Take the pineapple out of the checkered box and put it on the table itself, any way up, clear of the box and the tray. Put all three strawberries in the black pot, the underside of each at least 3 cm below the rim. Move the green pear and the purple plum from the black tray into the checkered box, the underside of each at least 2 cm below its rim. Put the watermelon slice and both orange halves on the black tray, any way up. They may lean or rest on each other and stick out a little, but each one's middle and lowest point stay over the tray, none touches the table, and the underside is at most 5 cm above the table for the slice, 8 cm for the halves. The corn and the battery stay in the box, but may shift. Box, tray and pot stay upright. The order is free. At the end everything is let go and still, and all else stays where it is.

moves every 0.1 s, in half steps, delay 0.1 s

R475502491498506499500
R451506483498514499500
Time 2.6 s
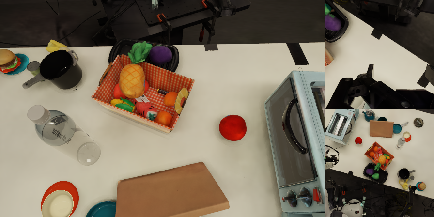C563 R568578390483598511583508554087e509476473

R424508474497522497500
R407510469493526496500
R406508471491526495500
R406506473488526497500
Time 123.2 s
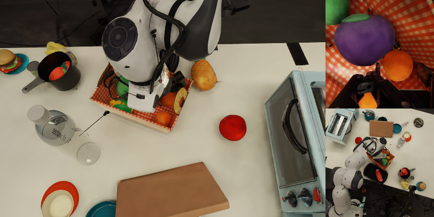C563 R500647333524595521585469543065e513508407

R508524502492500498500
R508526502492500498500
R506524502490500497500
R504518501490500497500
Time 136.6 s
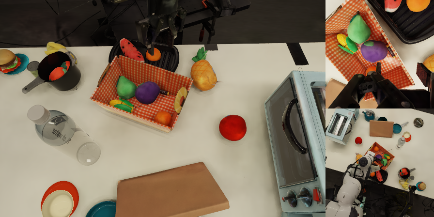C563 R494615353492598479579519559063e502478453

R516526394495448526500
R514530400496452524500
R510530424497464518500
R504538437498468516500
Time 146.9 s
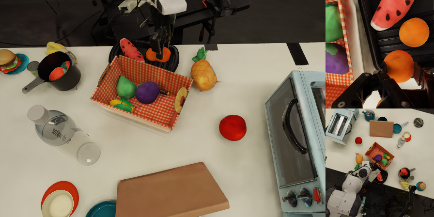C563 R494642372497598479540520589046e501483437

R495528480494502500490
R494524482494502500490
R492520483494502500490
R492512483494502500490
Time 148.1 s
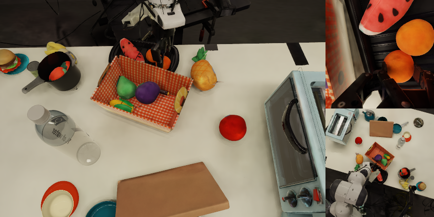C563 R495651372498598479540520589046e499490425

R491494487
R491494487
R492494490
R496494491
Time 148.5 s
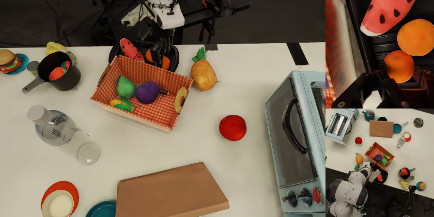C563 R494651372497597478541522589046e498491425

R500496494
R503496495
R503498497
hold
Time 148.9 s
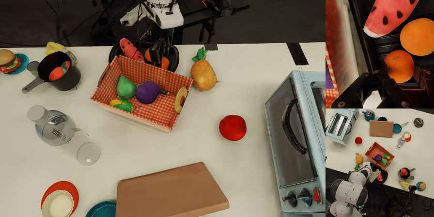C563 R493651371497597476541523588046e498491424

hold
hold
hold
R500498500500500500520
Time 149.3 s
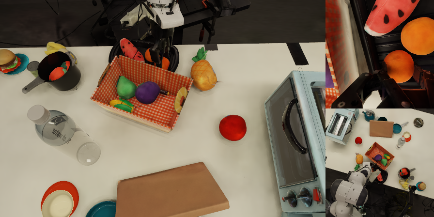C563 R494651371497597476540523589046e498491424

R500498500500500500520
R500498500500500500520
R500498500500500500514
R499498502500500500505
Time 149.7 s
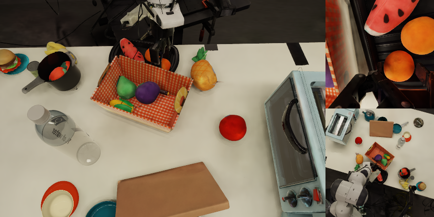C563 R494651371497597476540523589066e498490425

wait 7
R499474504
R500448506
R500408515501504502500
R504378526504506501500
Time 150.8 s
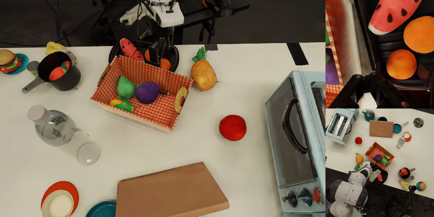C563 R493648369497597475540524588066e499489428

R502362530505522505500
R502358532504536507500
R487364534507548512500e534446699
R459364537508558517500e542462691
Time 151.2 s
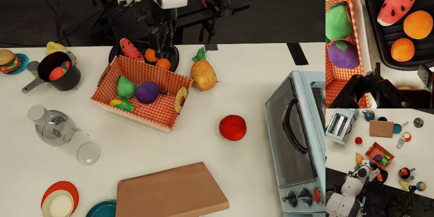C563 R495633369496597476546523586066e502480446

R439364527507562520500e545474673
R440368517506558518500
R438382506506554516500
R438394498507552514500
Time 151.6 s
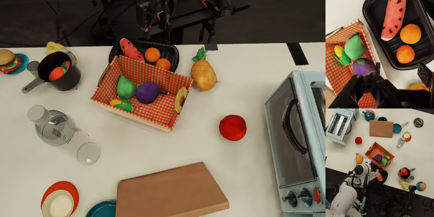C563 R487615372482597483567525570066e507476468

R436402493507552514500
R437406489507552512500
R441414488507550512500
R445420488508546510500
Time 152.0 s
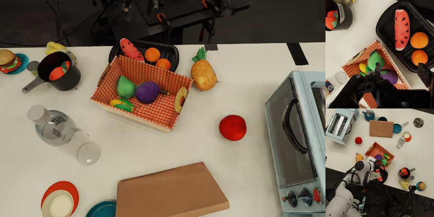C563 R476600371472596490582529549066e511476477

R467446491507530506500
R485470494507516504500
R501488498506508502500
R508498500506504500500
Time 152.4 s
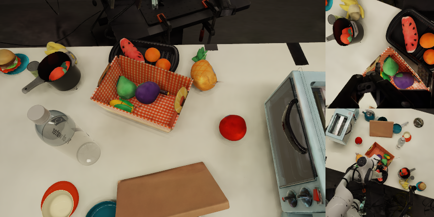C563 R470592370468595496588532537066e512476477

R508500500506502500500
R508500500506500500500
R507500496
R505500495
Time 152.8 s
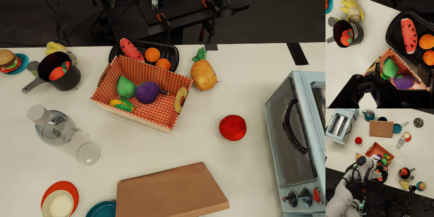C563 R470591371467594498588532536066e512476477

R503502497
R503504497
R502502499
hold
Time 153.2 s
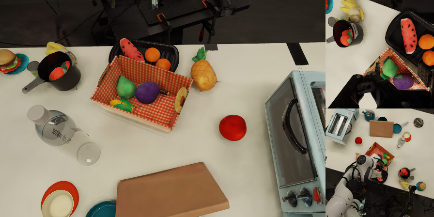C563 R470591370467594499588531537066e511476476

hold
hold
hold
hold
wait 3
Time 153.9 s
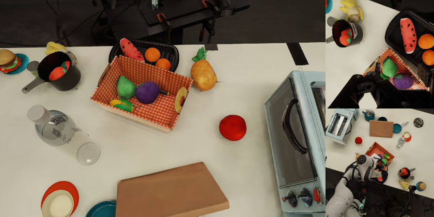C563 R471592370467595499588531536066e511476476

hold
hold
hold
hold
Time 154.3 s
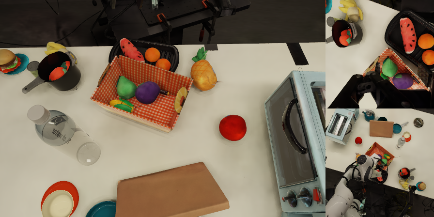C563 R471592370468595499588531536066e511476476

hold
hold
hold
hold
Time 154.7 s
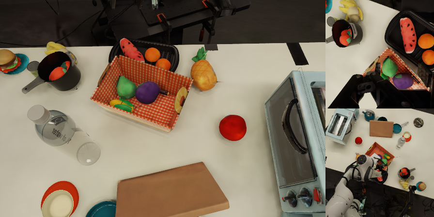C563 R471591370468595499588531536066e511476476

hold
hold
hold
hold
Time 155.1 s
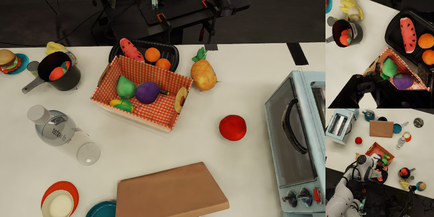C563 R471591370468595498588531536066e511476476

done
